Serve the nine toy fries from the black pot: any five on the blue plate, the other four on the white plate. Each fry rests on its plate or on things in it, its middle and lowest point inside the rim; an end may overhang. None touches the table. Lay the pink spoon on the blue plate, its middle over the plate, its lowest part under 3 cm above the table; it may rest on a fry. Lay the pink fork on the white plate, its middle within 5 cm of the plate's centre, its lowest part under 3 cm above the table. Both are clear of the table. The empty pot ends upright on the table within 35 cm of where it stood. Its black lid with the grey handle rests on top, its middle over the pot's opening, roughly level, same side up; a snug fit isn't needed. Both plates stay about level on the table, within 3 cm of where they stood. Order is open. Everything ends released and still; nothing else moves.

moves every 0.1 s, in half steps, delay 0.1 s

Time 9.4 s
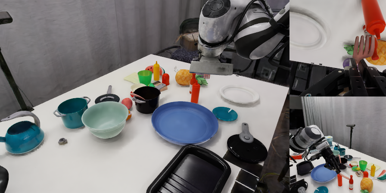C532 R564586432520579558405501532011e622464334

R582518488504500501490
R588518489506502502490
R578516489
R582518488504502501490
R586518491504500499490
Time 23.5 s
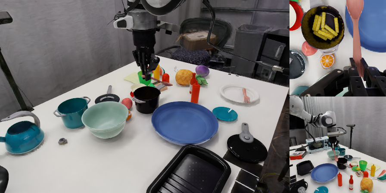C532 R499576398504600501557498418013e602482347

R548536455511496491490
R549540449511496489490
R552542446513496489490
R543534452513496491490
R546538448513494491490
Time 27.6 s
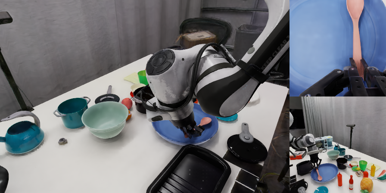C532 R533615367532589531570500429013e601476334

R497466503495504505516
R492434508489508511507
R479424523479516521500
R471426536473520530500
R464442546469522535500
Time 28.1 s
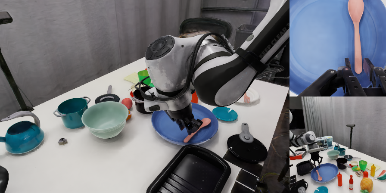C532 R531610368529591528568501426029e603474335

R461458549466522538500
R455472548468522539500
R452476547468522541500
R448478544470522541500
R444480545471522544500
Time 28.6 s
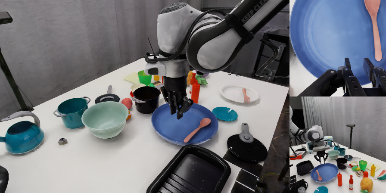C532 R522601380507600506553501415029e611472340

R443484548473522544500
R440486550475522545500
R440486552477522545500
R439486554478522548500
R439484554480522548500
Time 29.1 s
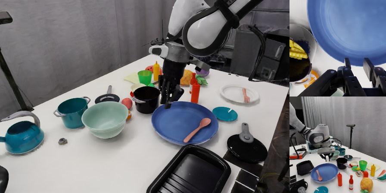C532 R513598389480598492539501408029e616474348

R439484556480522548500
R456488540486514536500
R458490538488514534500
R459488536491514533500
R459488534491514533500
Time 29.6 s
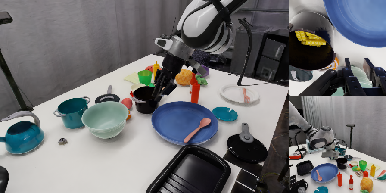C532 R505596397457590488528500404029e620478356

R470492527494508523500
R476492526496508522500
R476492525497506520500
R478492521497506520500
R481492522497506518500
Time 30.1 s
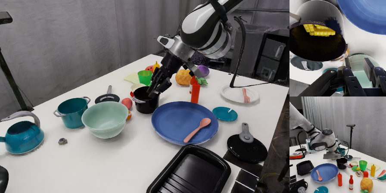C532 R500594402444582488520500402029e623483363

R481494522498506516500
R484494520498506516500
R484494520498506516500e520530533
R487496515498504514500e518524526
R494498513499502510500
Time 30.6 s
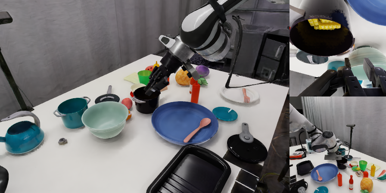C532 R497593404437577489516499401029e625486367

R497500510502500507500
R498498508
R498498506
R500498506
R501498504
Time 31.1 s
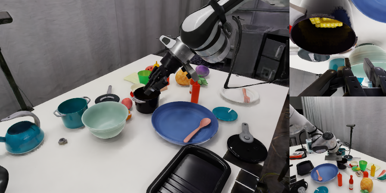C532 R496593405435575489516499401029e626488369

R501500504
hold
hold
hold
hold
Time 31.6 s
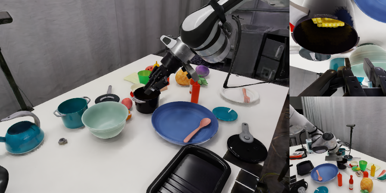C532 R496593406434574490516500401029e627489369

hold
R500522500
R500540500
R500552500
R500546500
R501542502
R501538504
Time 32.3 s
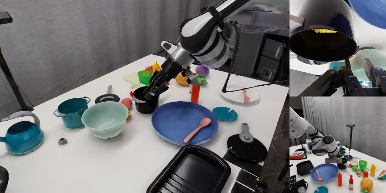C532 R496598405433573489516499401029e626492372

R500534506
R500532506
R498530506
R498530506
R498530506
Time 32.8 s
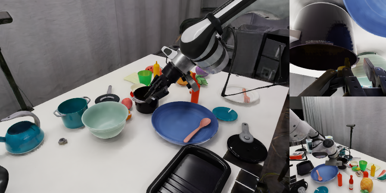C532 R496603405432573489515499401029e626495374

R498528506
R498522506
R498516506504500495500
R498512506504500495500
R498510506504500495500
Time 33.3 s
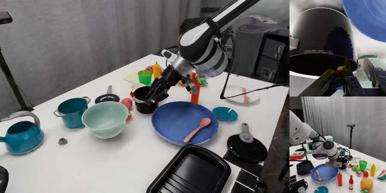C532 R496605405432573488515498401029e625497374

R499508504
R501504502
hold
R504498501
R504498501
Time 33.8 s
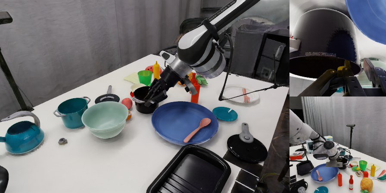C532 R495607406434574489516500401029e623497374

R504496499
R504496499
R505496497
R503498497
R504500495
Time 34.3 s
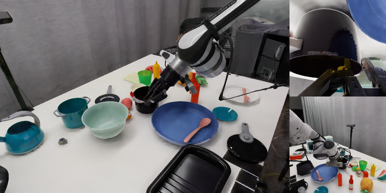C532 R496606406434574490515500401029e623497374

R504502495
R504502495
R505502495
R503502497
hold
hold
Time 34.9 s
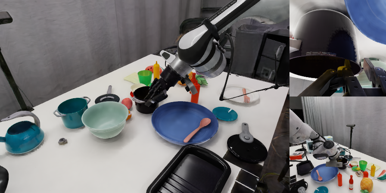C532 R496607406434574490515500401029e623497374

hold
hold
R500500500500498500471
R500500500500498500471
R500500500500498500474
R500500500500498500485
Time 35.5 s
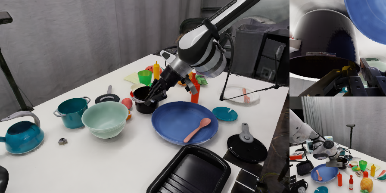C532 R496607406434575490515500401011e623497374

R500500500500498500493
R500500500500498500494
R500500500500498500494
hold
hold
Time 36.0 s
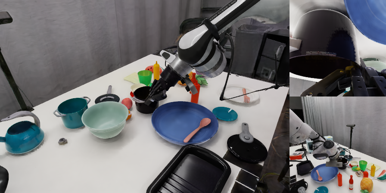C532 R496607406434575490515500401007e623496374

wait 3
R499498502
R498472501
R497444503
R499426504502500492494
R503414503503500482494
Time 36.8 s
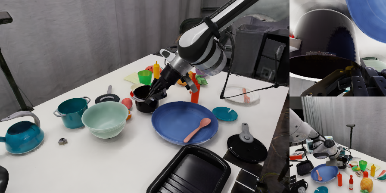C532 R496605406435575489517500401007e624496373

R521428493505498468494
R534448489510496457494
R544462483514492452494
R549470482514490450494
R551474481514488452494
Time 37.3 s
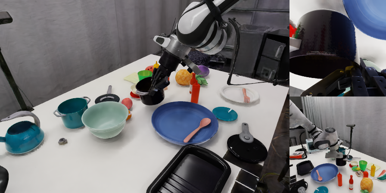C532 R502595404454588488524499403007e619482360

R552478484515486452494
R553484482515484454494
R552488479517482455494
R548494476518482457494
R547500472518480457494
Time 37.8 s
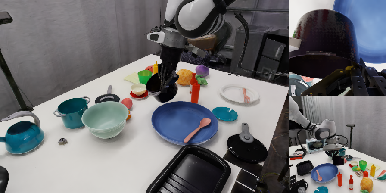C532 R514591401486599494535499406007e615475349

R544506469520478460494
R542512468520478460494
R541516466522478460494
R541520464523476461494
R538524461525476461494
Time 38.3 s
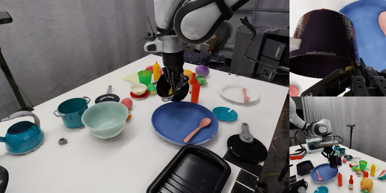C532 R526591397515599507548499412007e611473343

R539526459525476463494
R537530456527476464494
R536532454529476464494
R532536453529478464494
R528540452529478464494
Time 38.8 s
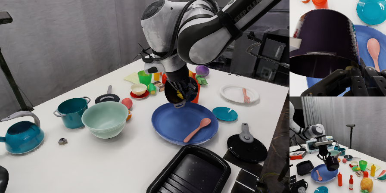C532 R536593393539588529561500420007e606474338

R519544453531480465494
R515550454531482465494
R502556457533484465494
R493560459533488465494
R489560474533492465494
